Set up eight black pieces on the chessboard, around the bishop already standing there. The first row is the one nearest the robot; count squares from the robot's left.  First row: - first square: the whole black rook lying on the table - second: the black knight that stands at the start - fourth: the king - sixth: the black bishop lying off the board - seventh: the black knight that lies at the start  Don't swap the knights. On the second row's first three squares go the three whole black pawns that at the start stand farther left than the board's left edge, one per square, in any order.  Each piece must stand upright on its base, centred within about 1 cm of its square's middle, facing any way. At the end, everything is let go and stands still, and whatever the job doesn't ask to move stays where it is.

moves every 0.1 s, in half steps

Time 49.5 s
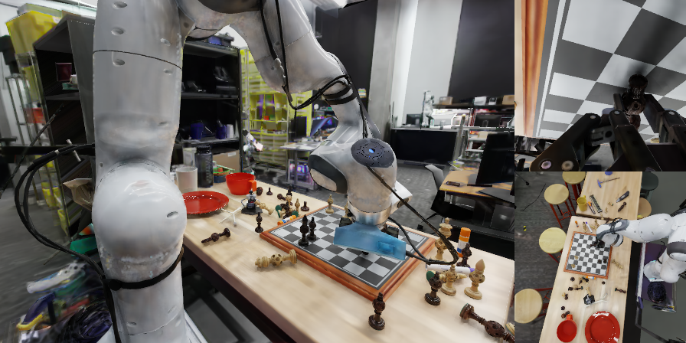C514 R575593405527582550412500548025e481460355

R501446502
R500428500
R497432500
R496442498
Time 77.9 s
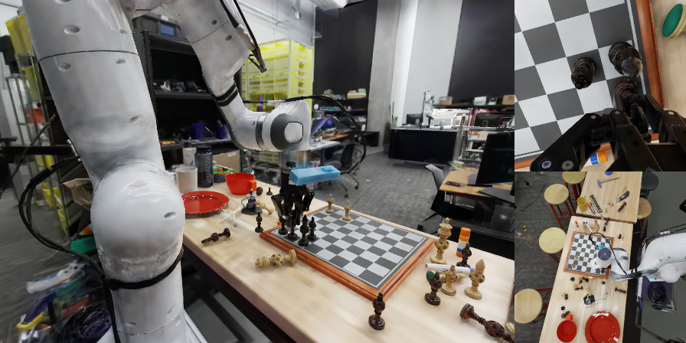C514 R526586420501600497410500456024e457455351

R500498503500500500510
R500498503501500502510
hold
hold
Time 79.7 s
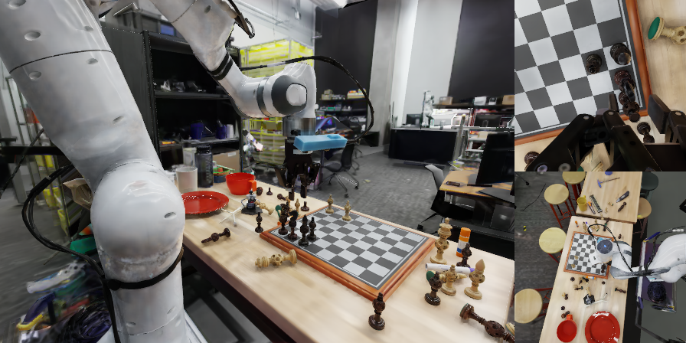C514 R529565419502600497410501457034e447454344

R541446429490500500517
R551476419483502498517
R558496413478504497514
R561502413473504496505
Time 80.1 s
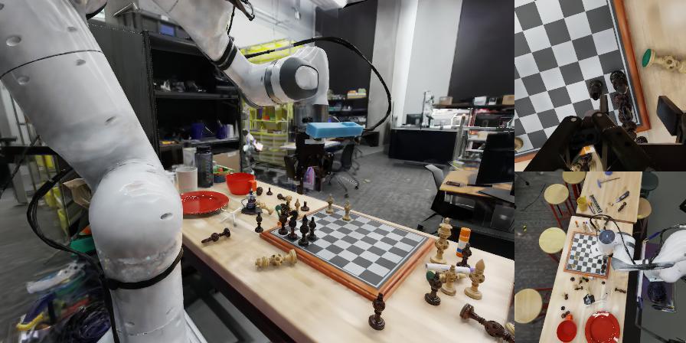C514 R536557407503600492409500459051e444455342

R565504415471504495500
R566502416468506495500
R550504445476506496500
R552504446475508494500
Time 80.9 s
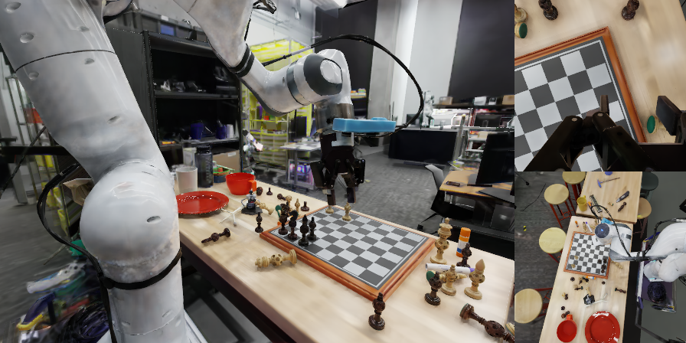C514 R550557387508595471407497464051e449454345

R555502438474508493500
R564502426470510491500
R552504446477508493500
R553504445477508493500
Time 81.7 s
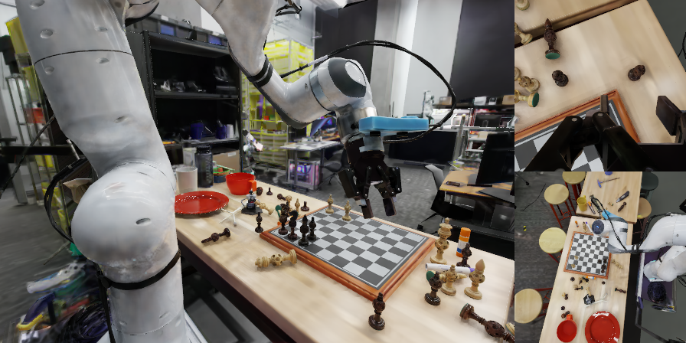C514 R564557368512586450404497471051e458454347

R560502440474508490500
R566502429470508488500
R553504448478506492500
R555506446478506492500
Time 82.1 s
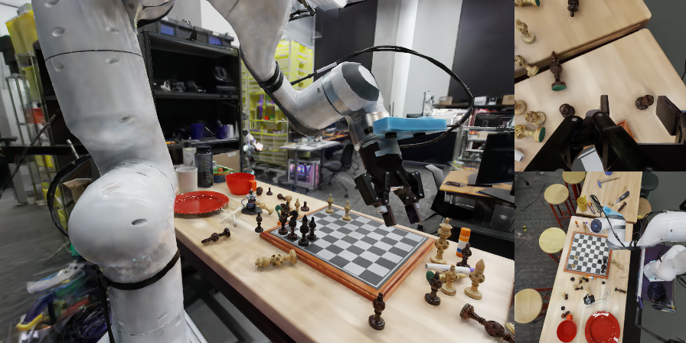C514 R570556358514580441403498474051e463455348

R561506441478506492500
R568504431477506490500
R555508446483504491500
R556516445487504493500
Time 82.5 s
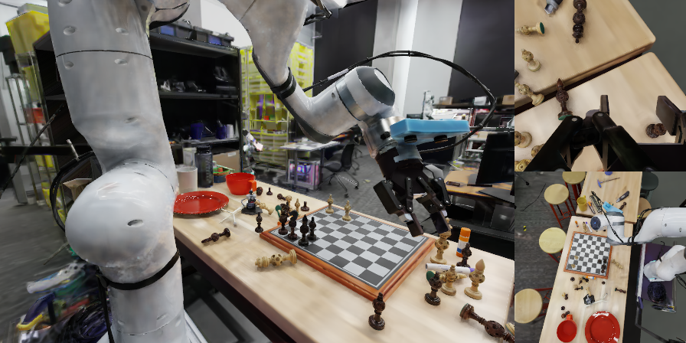C514 R577556349515574434403498477051e468455348

R556524442491502495500
R565530433491502495500
R559528448493500495500
R559538448496498495500
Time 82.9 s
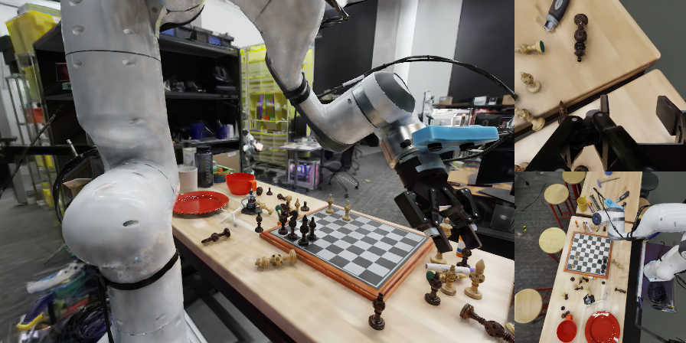C514 R582558339513572432402498479051e473456348

R560546447496496495500
R562554440498496497500
R554546452
R554550452
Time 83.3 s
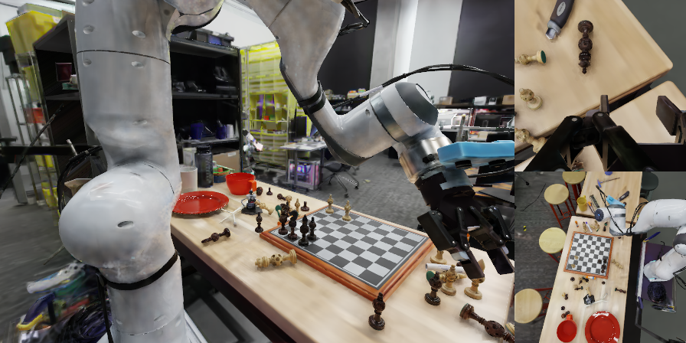C514 R588564330513571431402498479051e479458347

R557552450
R562558443499496496500
R552550453
R554554449
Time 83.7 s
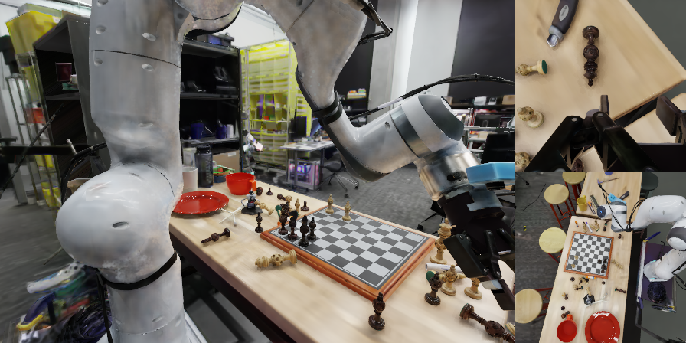C514 R593569323514572432402499479051e484460346

R556556448
R561560441498496497500
R552552453
R554554455
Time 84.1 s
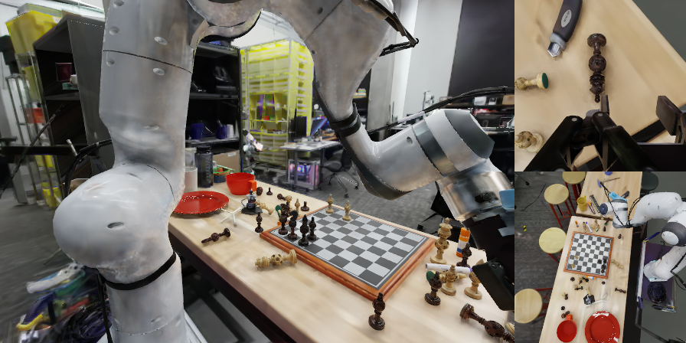C514 R598575313513571431402499480051e491463344

R552552459498494497500
R550550460498494497500
R547548463
R542542469
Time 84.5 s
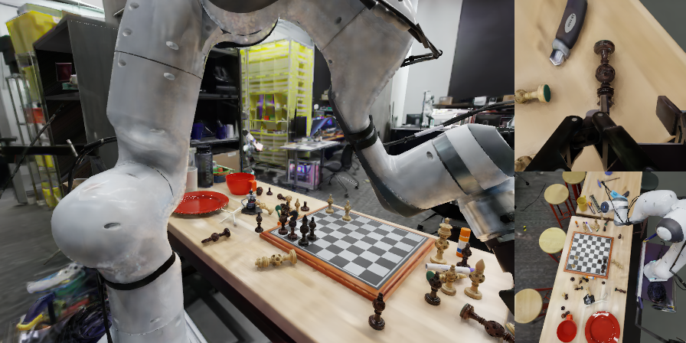C514 R602579307514571431402499479051e496465343

R535536480
R532532485
R528528488
R527528489
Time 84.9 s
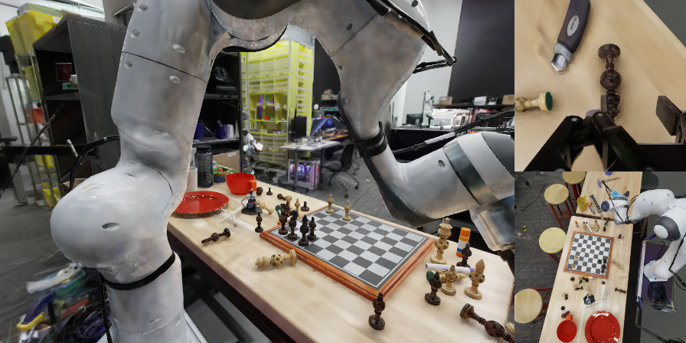C514 R605582304514571431402499480051e499467342

R526528487
R526528487
R526530487
R524528491
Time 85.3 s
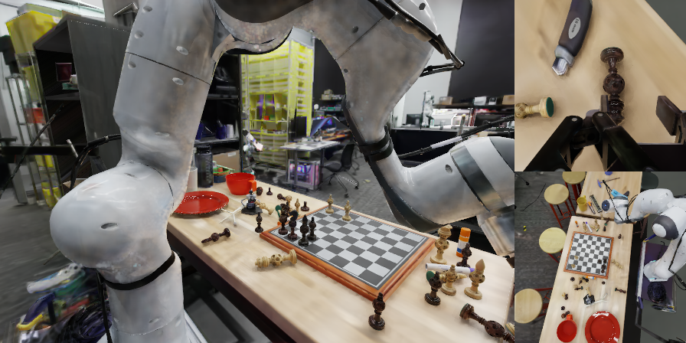C514 R607583301514571431402499480051e501468341

R520524497
R517522499
R517518502
R514518502
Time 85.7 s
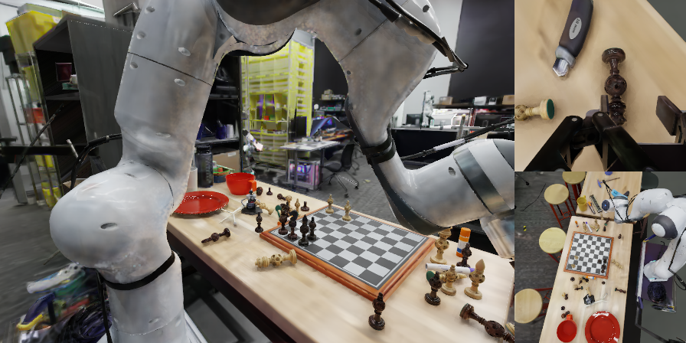C514 R607584301514571431402499479051e502469341

R514518502
R511518501
R508514501
R506506501
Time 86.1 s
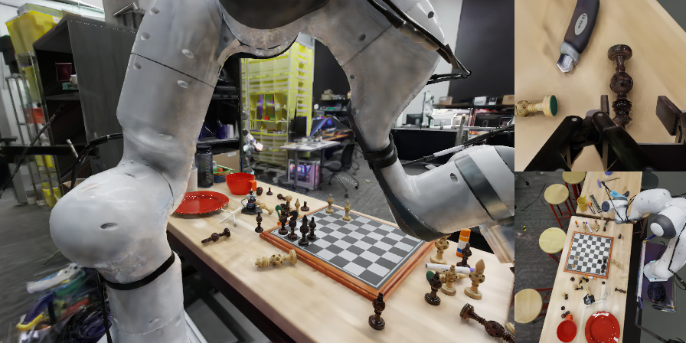C514 R609586301516571431403499477051e503470341

hold
hold
R500496500
hold
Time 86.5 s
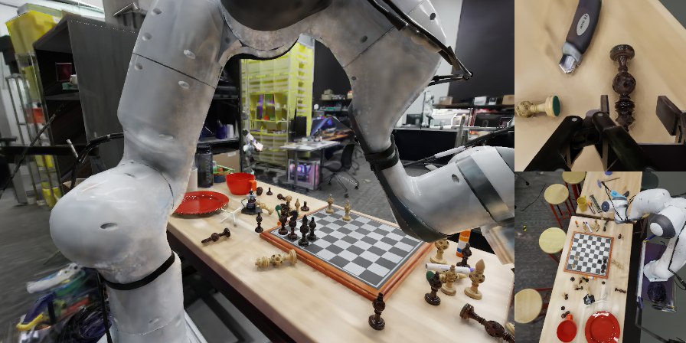C514 R609587301516570431403500477051e504470341

R497498500
R497498500
R497498500
R497498500
R496498501
R496498501
R501518482
R505534465
R505538465
R510544464
R512542470
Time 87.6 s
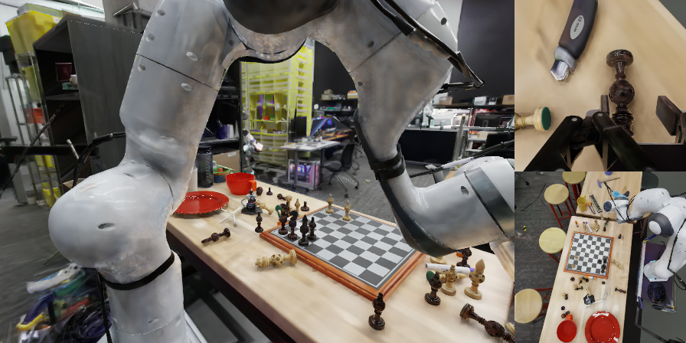C514 R609591296516571431403500477051e506472340

R516538475
R518534478
R518526483
R516522485
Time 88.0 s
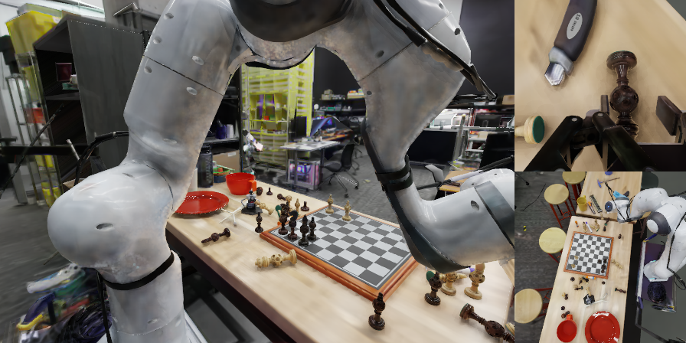C514 R610594292516571431403500477051e508474339

R516520488
R513520487
R513520487
R511520488
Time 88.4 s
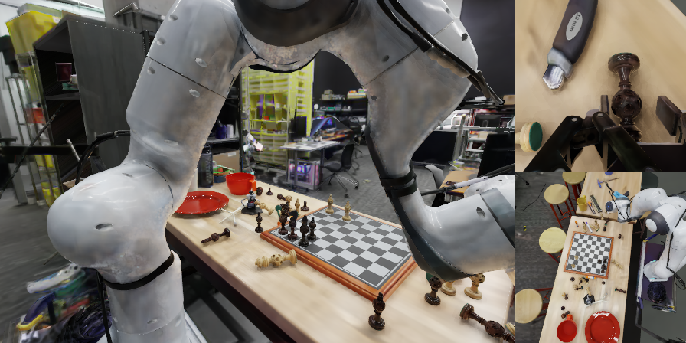C514 R610596290516571431403500477051e510475338

R513518490
R512514493
R512510496
R510508497
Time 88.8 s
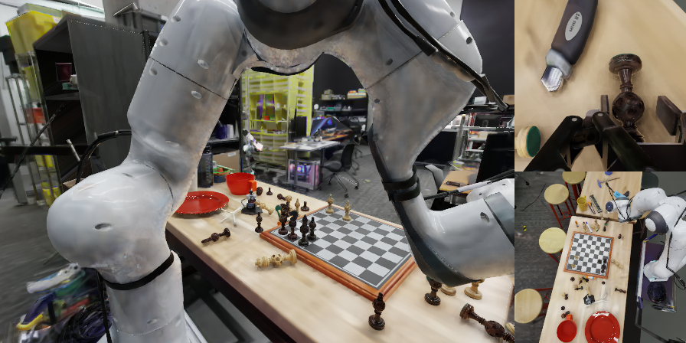C514 R611598289516571431403500477051e511476338

R509508498
R507508499
R504506499
R503504500
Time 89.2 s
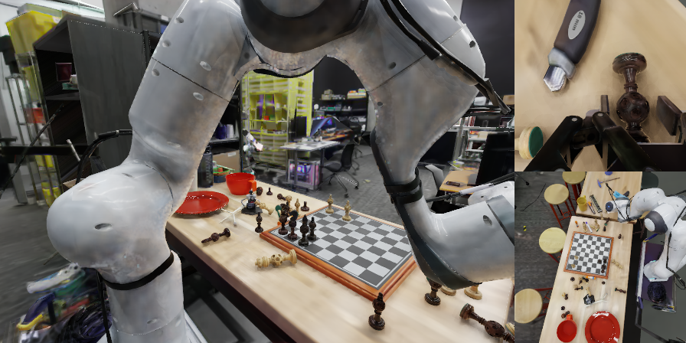C514 R612599289516571431403500477051e512477338

hold
hold
hold
hold
R497498500500500500460
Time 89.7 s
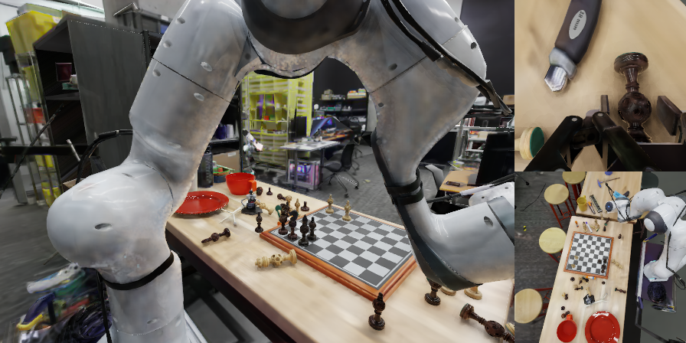C514 R612599289516571431403500477051e512477338

R497498500500500500460
R497498500500500500460
R498498501500500500462
R498498501500500500468
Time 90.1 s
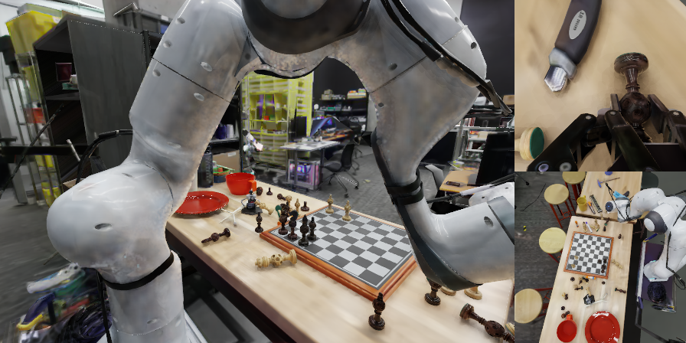C514 R612599289516570431403500477031e512477338

R498498501500500500468
R498498501500500500468
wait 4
R498484501
R498468501
R498444501
R496424501
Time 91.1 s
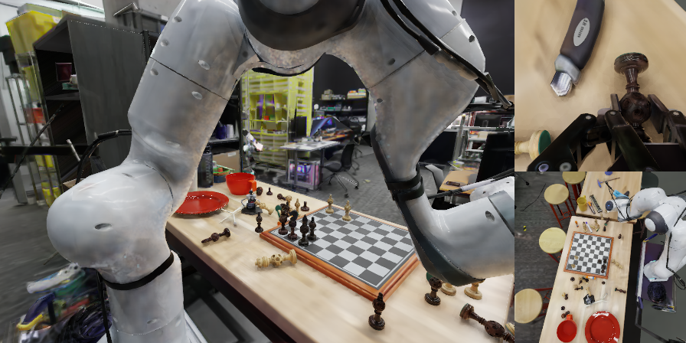C514 R613596289517570431403501477031e511476338

R490428500
R483440501502502506490
R476464501502502509490
R474484503502502509490
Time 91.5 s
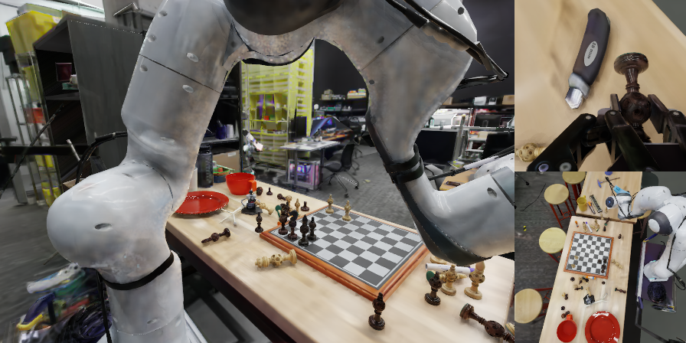C514 R615586289520569431403503476031e507473338

R474496503502502509490
R477502503502504509490
R478500502502504509490
R481498502502504509490
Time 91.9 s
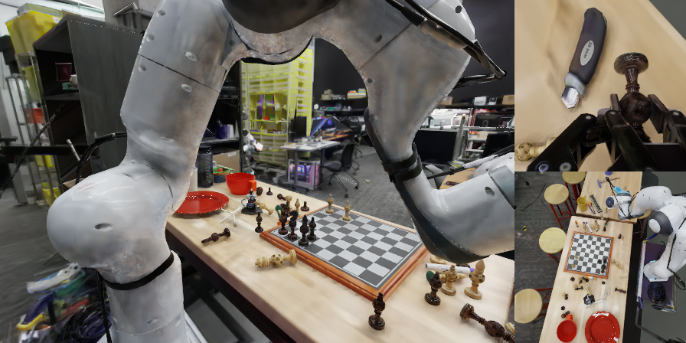C514 R614586289518570431403502476031e506472338

R484498502501502507490
R490496503
R492498503
R497498502
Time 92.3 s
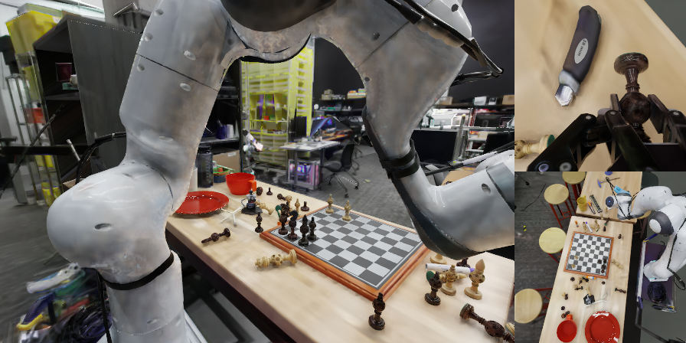C514 R612586289516570431403499477031e506472338

hold
hold
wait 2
R495490509504500502490
R488478520509498505490
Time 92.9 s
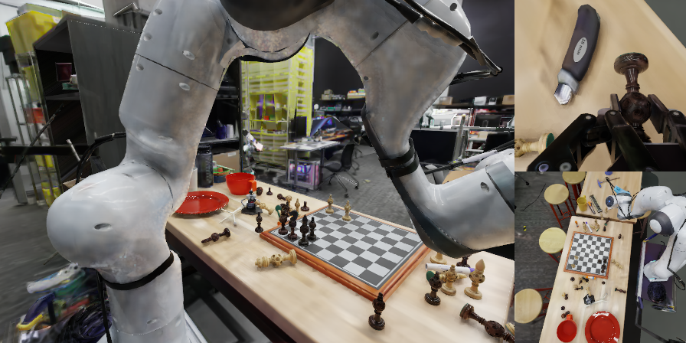C514 R611586290515571432403499477031e505471338

R474466544516498510490
R460456560522496515490
R457456562522496515490
R451466570524494517490
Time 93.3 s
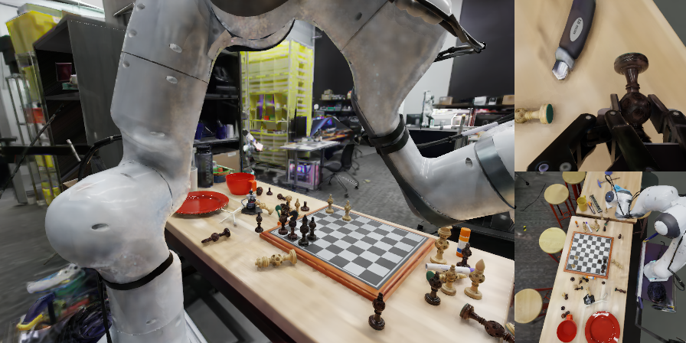C514 R608581297511578439403495476031e500468338

R446480571524494517490
R443492576525494519490
R443498579528492519490
R443500579528492519490
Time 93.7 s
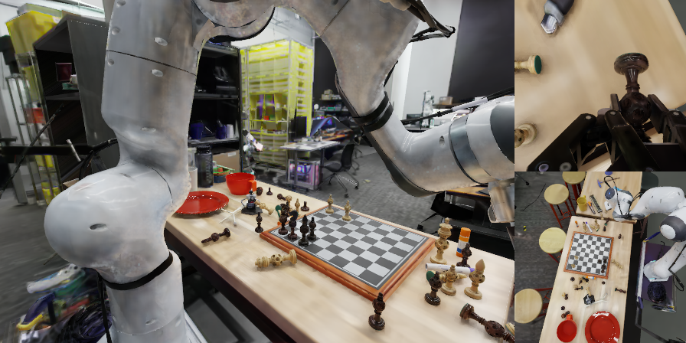C514 R599579311504588452405488471031e493463340

R444498578526492517490
R446496576528494516490
R446496576528494516490
R447494575528494516490
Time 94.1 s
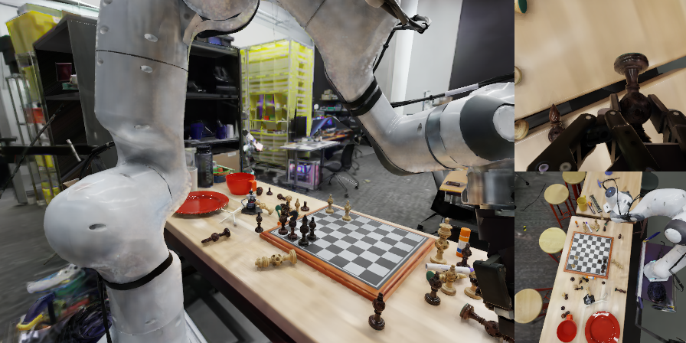C514 R591579323497593465407484467031e489461341

R447494575528494516490
R450494575530492515490
R450494575528492513490
R450494575528494513490
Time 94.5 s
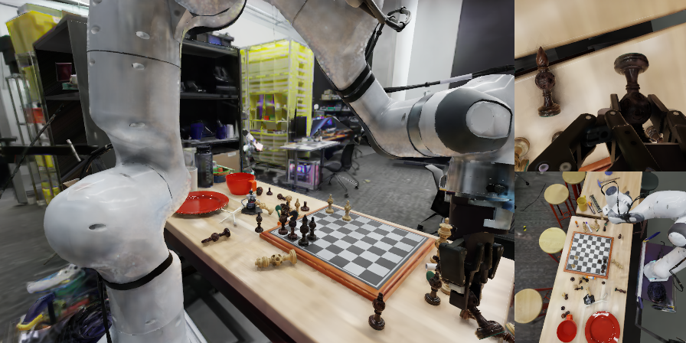C514 R582579337488597481411481460031e484459342

R449494574528494513490
R452494574528494513490
R452496574528494513490
R453496576530494512490
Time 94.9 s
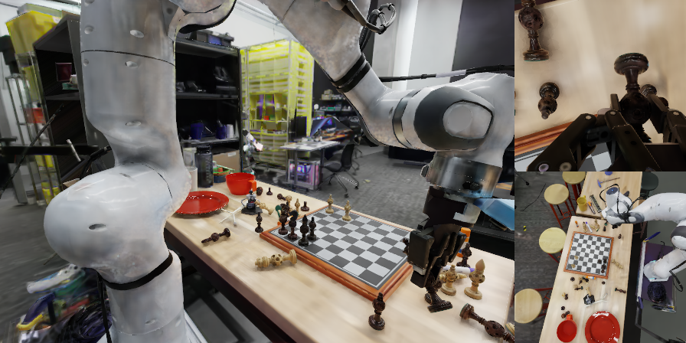C514 R573579350480598496414481454031e481458343

R454496577530494512490
R453494579530494512490
R453494579530494512490
R453494579529494510490
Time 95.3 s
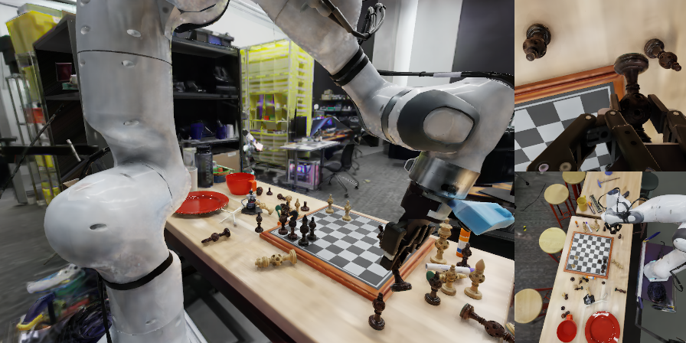C514 R565579363472595511417482448031e479458344

R454494580530494509490
R454494580530494509490
R454494577530494509490
R454494577530494509490
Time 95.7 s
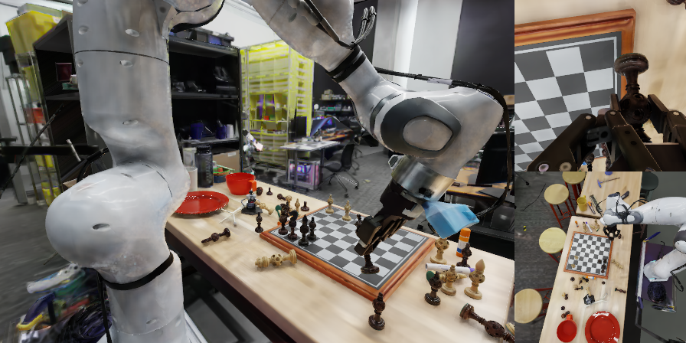C514 R557578376466590526420486442031e478457345

R454494577530494509490
R455494579530496509490
R455494579530496509490
R455494579530496509490
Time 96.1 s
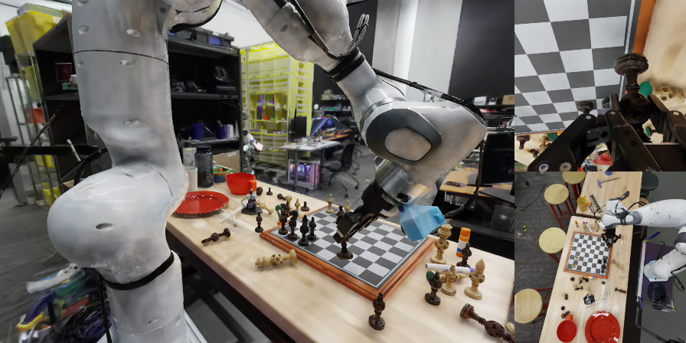C514 R550578387460583538422491438031e477457346

R454494577530496509490
R457498575532496508490
R464502567529498508490
R471506556525498506490
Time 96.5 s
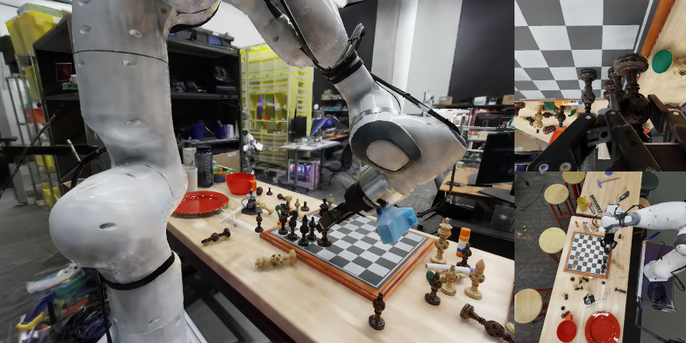C514 R541577400454573551424498435031e477457347

R483508539519498505490
R491516527514500504490
R498524520511500504490
R502528516508500504490
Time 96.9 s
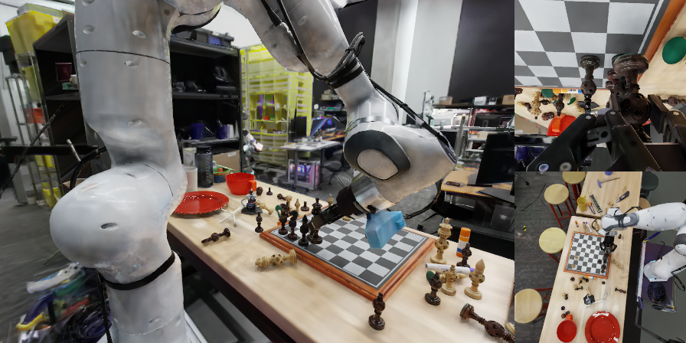C514 R537578405452568556425502434031e478458347

R504528515505500503490
R508528514
R512522511
R513524507
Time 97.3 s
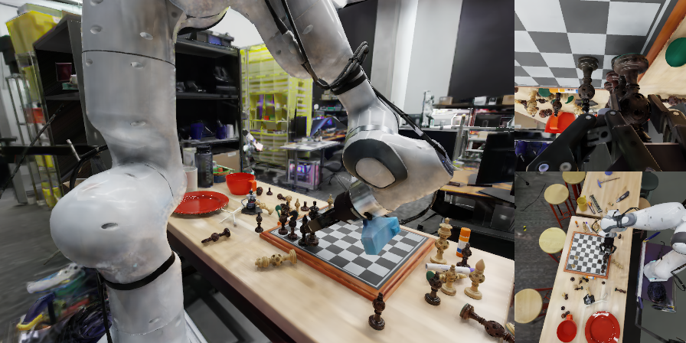C514 R536581406450565557426502433031e481458347

R517526505
R518530503
R521526504
R520522502
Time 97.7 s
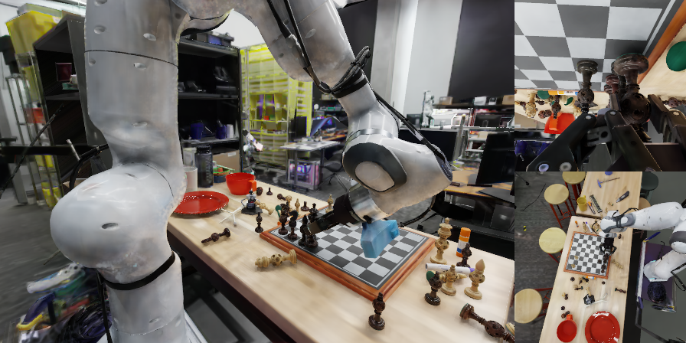C514 R536582406450565557426502433031e482459347

R520518502
R521516504
R521514504
R521514504
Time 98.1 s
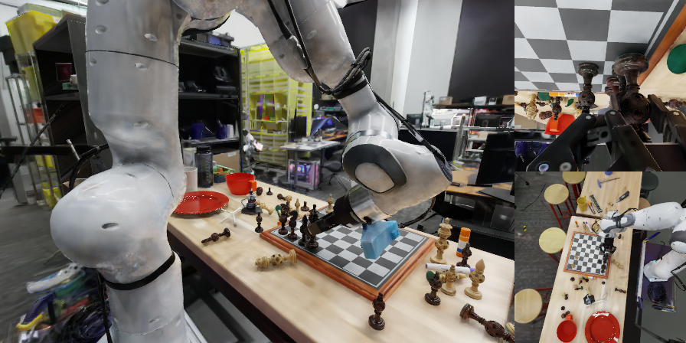C514 R536583406451565557426502433031e483459347

R518514503
R514510502
R511504501
R507500499
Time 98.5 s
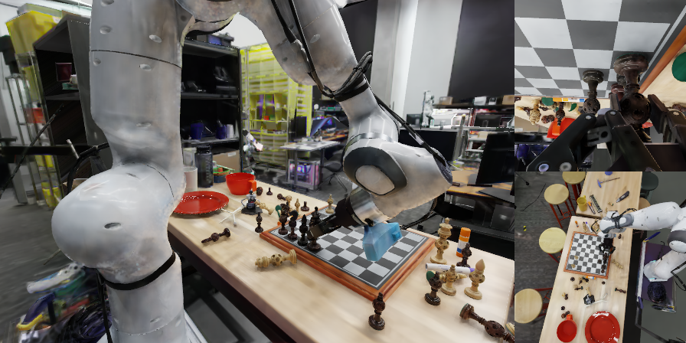C514 R538585407452566557425503434031e484460348

R504498499
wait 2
R496498501
R496498501
R497498500
R497498500
R497498500
R496498498
R497498500
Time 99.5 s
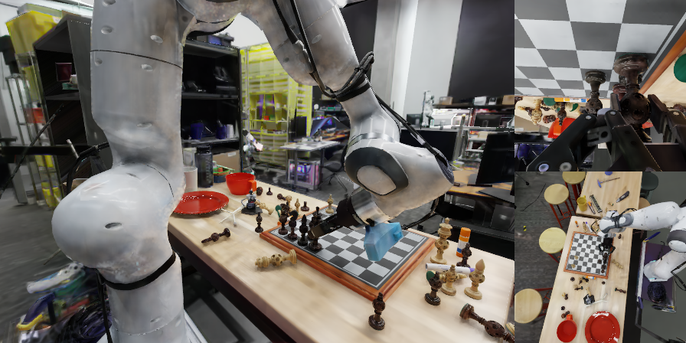C514 R538585407452566557425503434031e485460348

R497498500500500500515
R496498498500500500515
R496498498500500500515
R497498500500500500509
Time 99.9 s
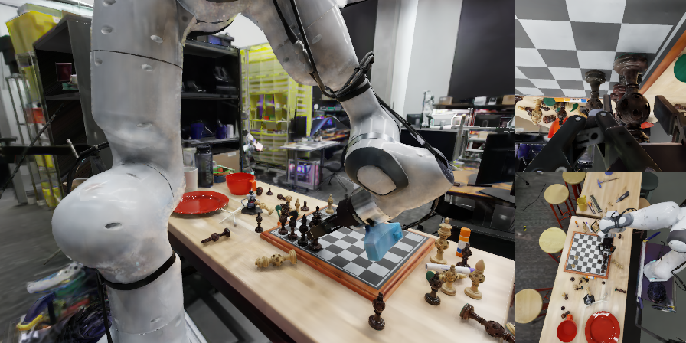C514 R538585407452566557425503434046e484460348

R497498500
R496498498
R496498498
R496498498
R497498500
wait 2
R502484496
R504472492
R512440483
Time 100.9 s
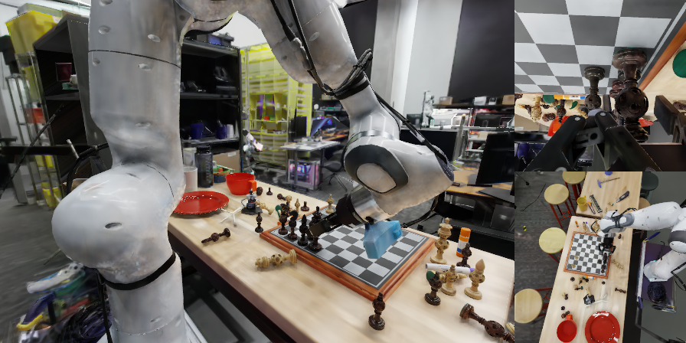C514 R538583407451566558425503434047e483459347

R522412473
R536404459
R549406446
R563442432493500498500
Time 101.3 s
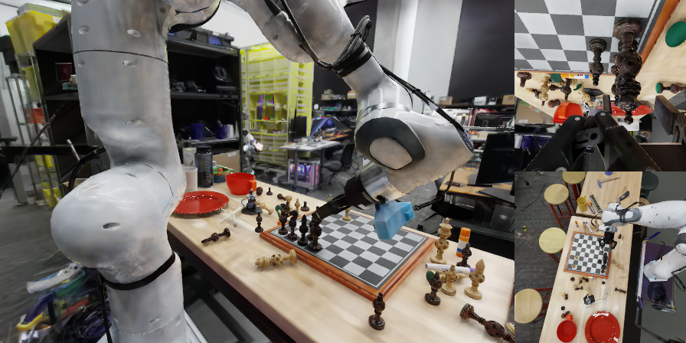C514 R541570404452565559424504435047e477457346

R571476423490502497500
R566502429490500497500
R569518430488502497493
R575526430485502497493
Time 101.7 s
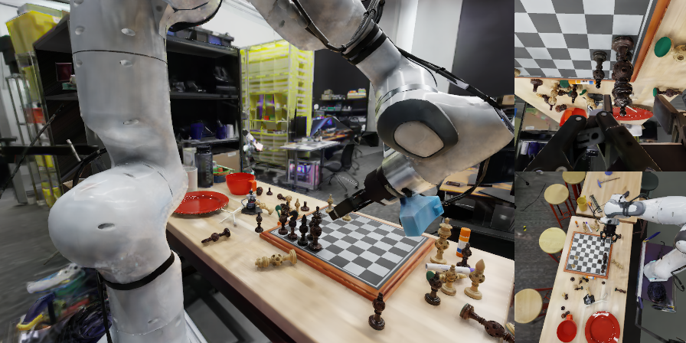C514 R550566393457569558422504437042e477457344

R582530427482504497495
R590532423481506495500
R595534420479506493500
R595536420478508492500
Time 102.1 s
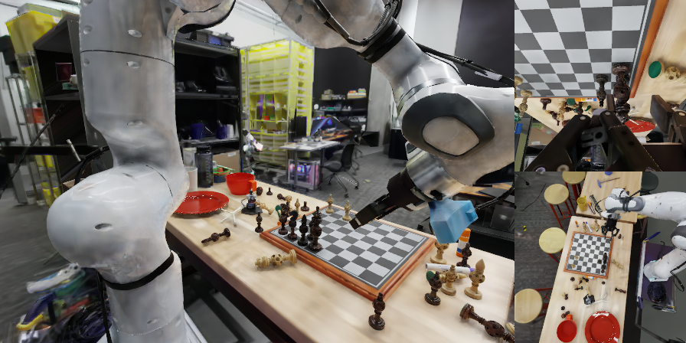C514 R559567383461575554420501440039e481458343

R596536421478508492500
R596536421478508492500
R596536421478508489500
R596538418478508489500
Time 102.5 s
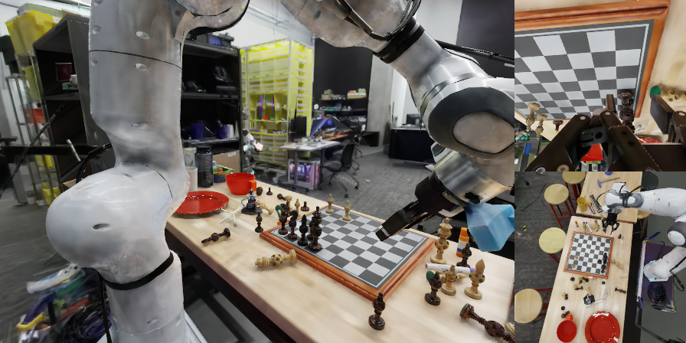C514 R570569373467581549417500444039e486460341

R595538417478508489500
R595538417480508491500
R595540417480508491500
R598540417481508492500
